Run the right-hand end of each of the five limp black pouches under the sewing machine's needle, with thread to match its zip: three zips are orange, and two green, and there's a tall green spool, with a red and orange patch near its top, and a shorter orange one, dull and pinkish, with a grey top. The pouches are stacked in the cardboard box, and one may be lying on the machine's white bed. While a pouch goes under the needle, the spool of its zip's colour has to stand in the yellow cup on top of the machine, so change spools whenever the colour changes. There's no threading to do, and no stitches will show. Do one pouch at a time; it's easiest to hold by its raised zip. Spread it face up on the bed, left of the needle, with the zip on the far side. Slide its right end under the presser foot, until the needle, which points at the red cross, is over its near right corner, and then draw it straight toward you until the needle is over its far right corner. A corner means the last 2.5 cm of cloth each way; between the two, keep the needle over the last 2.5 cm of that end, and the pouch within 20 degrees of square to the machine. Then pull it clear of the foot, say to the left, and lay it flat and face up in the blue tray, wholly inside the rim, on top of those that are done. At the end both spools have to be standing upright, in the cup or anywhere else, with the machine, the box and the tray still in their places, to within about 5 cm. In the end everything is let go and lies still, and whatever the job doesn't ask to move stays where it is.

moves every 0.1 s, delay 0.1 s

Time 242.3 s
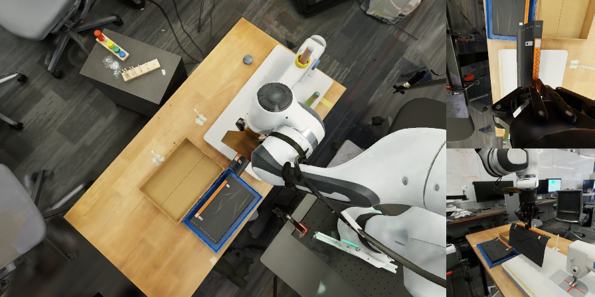C580 R522696299498600498420499560012e599564237

R500502447501503498490
R499501448502503499490
R498500449502504500490
R498500450502504500490
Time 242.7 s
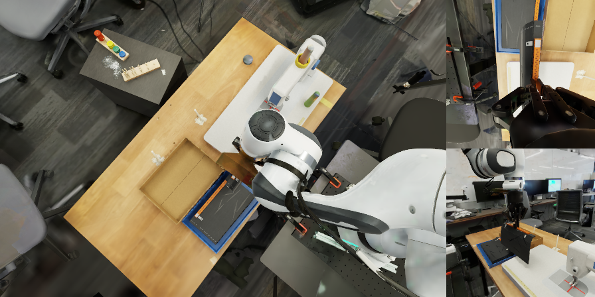C580 R520697284500600497420502561012e602563234

R497500451502504501490
R496501452503504501490
R496501453503503501490
R496501452503503501490
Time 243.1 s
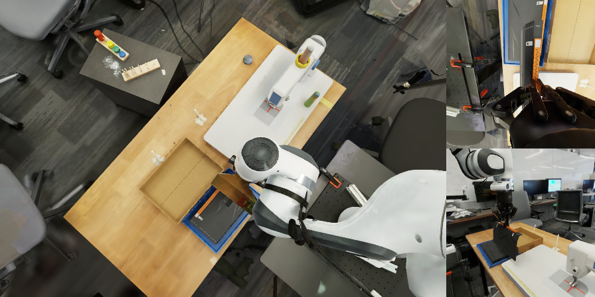C580 R516697268501600497422503562012e603562231

R496501453503503501490
R496501453503504501490
R496502454503504501490
R496502454503504501490
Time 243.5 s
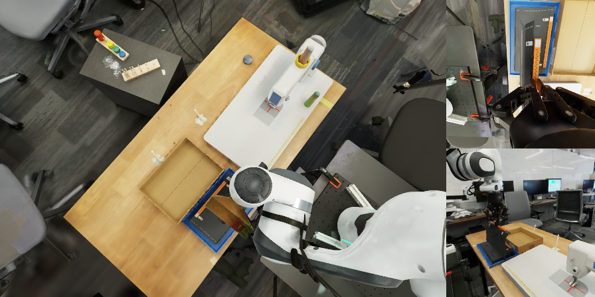C580 R513698253501600497422503563012e604562228

R496502454503504501490
R495504455503504501490
R494507456503503501490
R492517463503503502490
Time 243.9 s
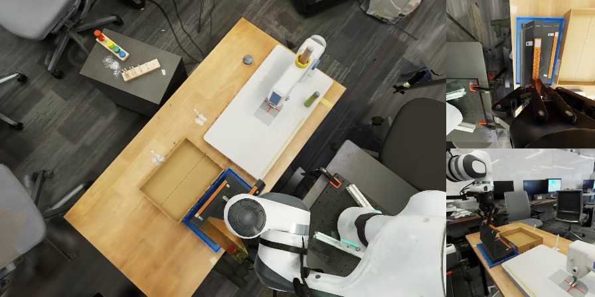C580 R510698239502600498423503564012e603562226

R490528470502503502490
R488539486502503501490
R487546499502503500490
R481547511502502500490
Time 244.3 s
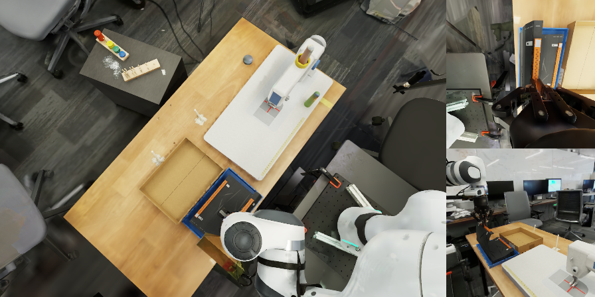C580 R508702231500600498423502564012e599563224

R475544518
R470541524
R468539527
R467538528
